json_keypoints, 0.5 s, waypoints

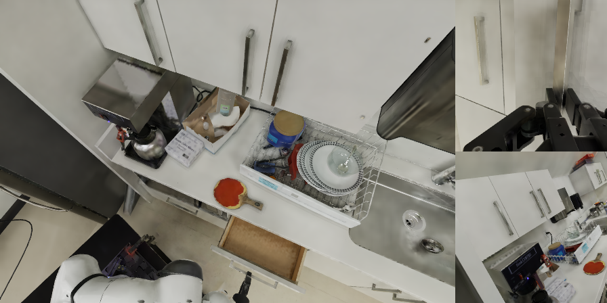R 388 -363 -114, 80 24 -55, 53 14 84, 17. Camera 338 -293 1185, 34 29 -89, 64 -77 -1
{"arm": {"points": [292.1, -392.0, -47.9, 378.4, -365.8, -129.1, 397.9, -360.8, -98.5]}}

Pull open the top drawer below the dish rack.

{"arm": {"points": [215.7, -411.6, -46.3, 306.0, -386.2, -121.8, 316.8, -383.3, -105.1]}}
